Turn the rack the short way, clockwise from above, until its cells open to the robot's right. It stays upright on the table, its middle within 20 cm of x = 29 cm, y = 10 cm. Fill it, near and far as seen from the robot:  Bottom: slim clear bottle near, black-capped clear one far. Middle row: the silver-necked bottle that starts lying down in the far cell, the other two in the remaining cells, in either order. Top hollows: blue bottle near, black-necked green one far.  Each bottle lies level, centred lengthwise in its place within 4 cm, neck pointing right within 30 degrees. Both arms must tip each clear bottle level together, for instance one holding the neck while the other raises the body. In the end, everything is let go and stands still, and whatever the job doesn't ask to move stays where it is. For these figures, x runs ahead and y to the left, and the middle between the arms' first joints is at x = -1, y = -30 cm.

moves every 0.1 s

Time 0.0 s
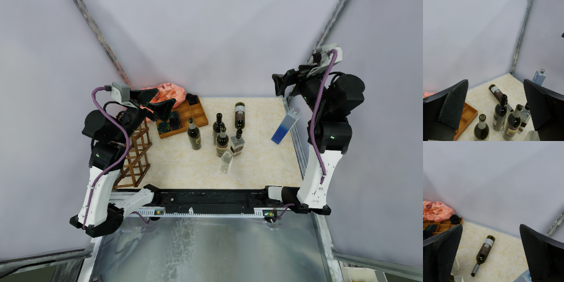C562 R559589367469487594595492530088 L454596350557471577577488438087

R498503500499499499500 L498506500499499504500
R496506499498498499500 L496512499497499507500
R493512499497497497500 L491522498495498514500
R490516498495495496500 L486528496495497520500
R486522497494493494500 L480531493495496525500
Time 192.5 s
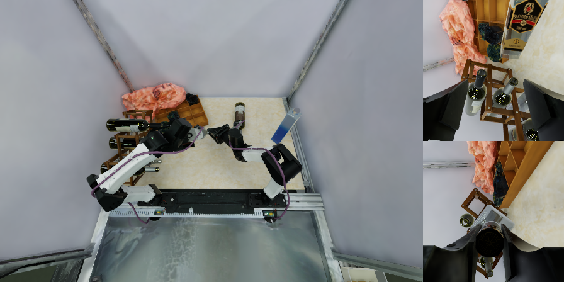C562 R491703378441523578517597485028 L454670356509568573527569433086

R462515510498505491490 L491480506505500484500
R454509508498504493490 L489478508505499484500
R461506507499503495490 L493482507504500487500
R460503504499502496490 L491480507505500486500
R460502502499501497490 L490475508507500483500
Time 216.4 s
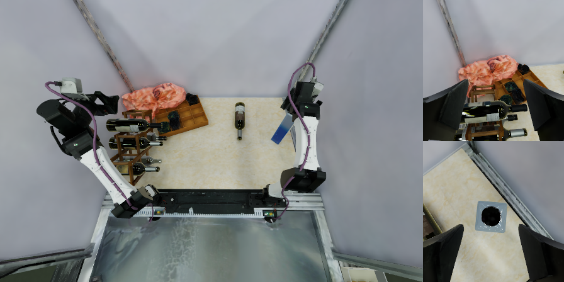C562 R603662380552558562576501435084 L390612366511498599599498489087

hold
R500503501501503501500
R501506502501506501500
R501513506502507501500
R501519510503508501500
R502528513504506501500
R503531516505504500500
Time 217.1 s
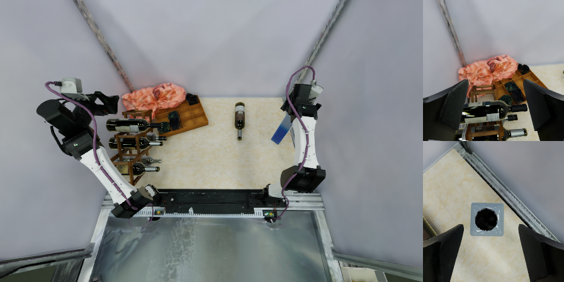C562 R605668380557559558571500430084 L390612366511498599599498489087

R503532517506502500500
R504529517506501500500
R504527515506501500500
R504527513505500500500
R504527509504501501500
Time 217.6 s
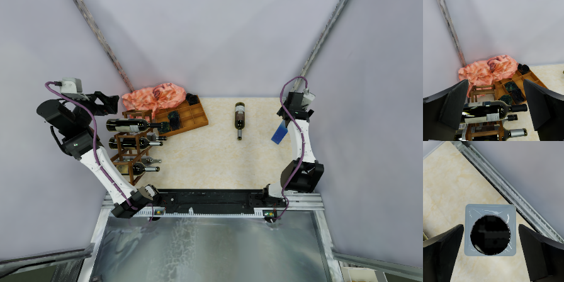C562 R605682383557559557571499429084 L390612366511498599599498489087

R504525506502501501500
R502515506
R501508506
R500505506
R500505505
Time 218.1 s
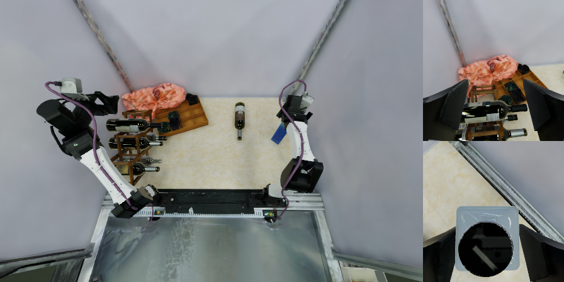C562 R607685383558559557570500429084 L390612366511498599599498489087

R499506504501499501460
R499506503501499501460
R499506503501499501460
R499505501500499501460
R498505500500500501460
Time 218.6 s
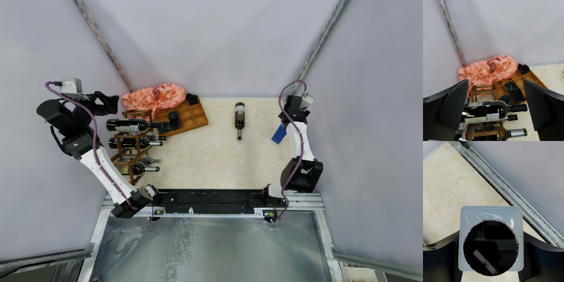C562 R607685384558557558570501429059 L390612366511498599599498489087

R498505499499500501460
R498500495497500502490
R497494492496500502490
R497484492496500502490
R497474492496500502490
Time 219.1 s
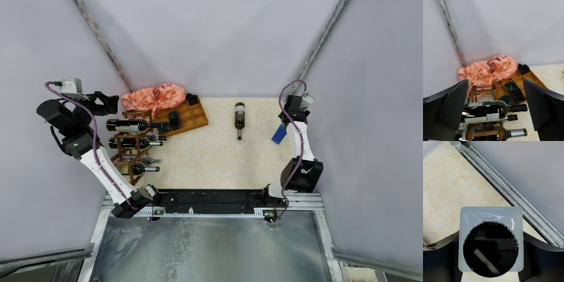C562 R606685384557559557570501429059 L390612366511498599599498489087

R499464495498500501490
R500454498502500499490
R502448503506500498490
R503442507511501496490
R505442511514501495490
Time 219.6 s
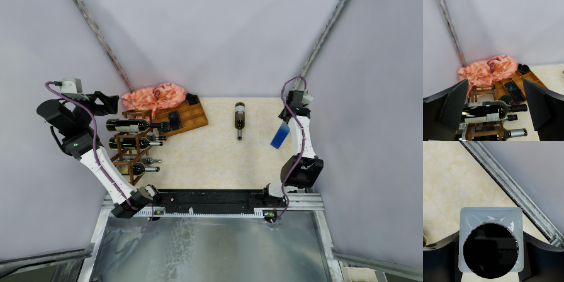C562 R605684381554568550571496430059 L390612366511498599599498489087

R505445512516501495490
R505449511516501495490
R505452510515501495490
R505452511515502495490
R506452511515502495490
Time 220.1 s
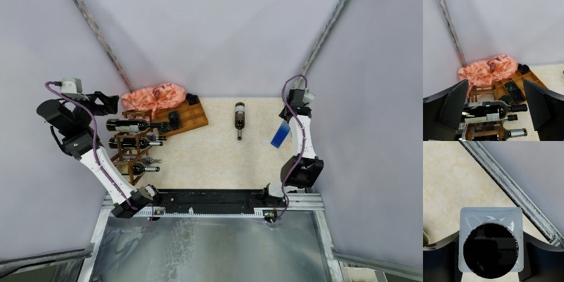C562 R605682382554567552571497430059 L390612366511498599599498489087

R506453511515502495490
R505460509513502495490
R504470505510502496490
R504479501507501497490
R502485499505501497490
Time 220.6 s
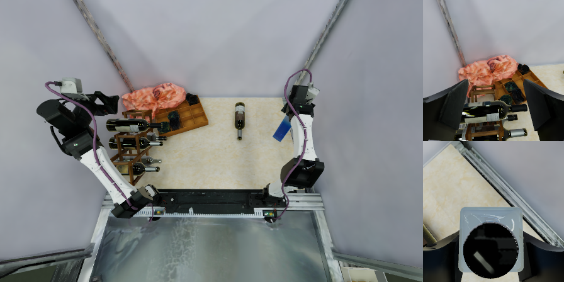C562 R606674384556561557571501429059 L390612366511498599599498489087

R501488499504500498490
R501492501503500499490
R500497502
R499502503
R499503502
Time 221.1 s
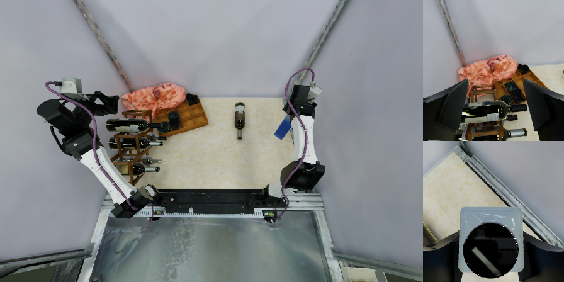C562 R607670384557557558570502429059 L390612366511498599599498489087

R499503502
R499503502
R499503502
R499503502
R499503502
R499503502
R499503502
R491500498499499504490
R483498494499498507490
R470492489500497511490
R459491485501497515490
R454492482501496517490
R450491479501496518490
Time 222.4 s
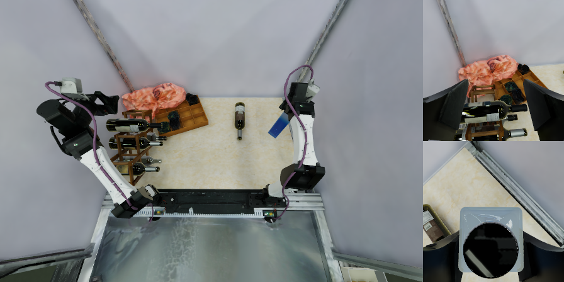C562 R598667384550560562572510431059 L390612366511498599599498489087

R450488475502497518490
R449485474503498518490
R460489477503498515490
R460489478503498516490
R460491479502498516490
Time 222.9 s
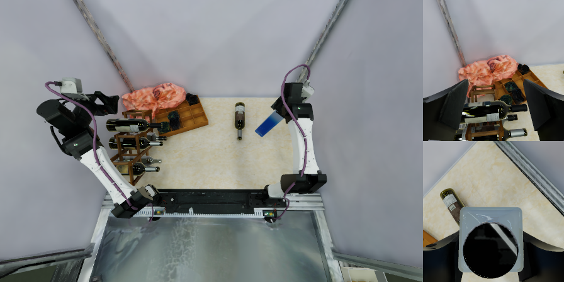C562 R584661379539563567572524435059 L390612366511498599599498489087

R453490479502498516490
R461492483502498514490
R460492482503498515490
R461491481503499515490
R455489480503498516490
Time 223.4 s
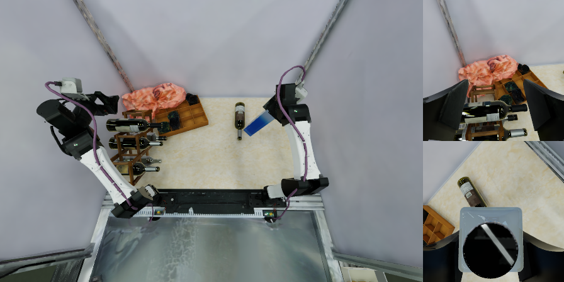C562 R570657376529563572572535440059 L390612366511498599599498489087

R463491482502499513490
R463490483503499514490
R464491483503500515490
R458490481503499516490
R465491484503499514490
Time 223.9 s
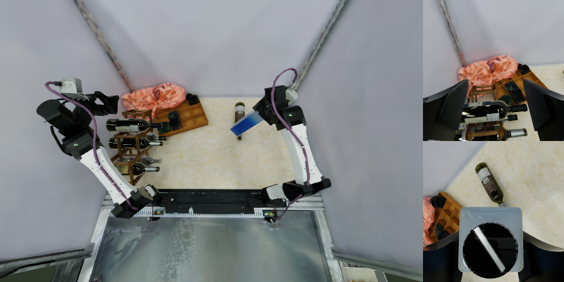C562 R555654373517562576572545447059 L390612366511498599599498489087

R464490484503500515490
R465489485504501516490
R459487484504500517490
R465488486503500515490
R464487487504500516490
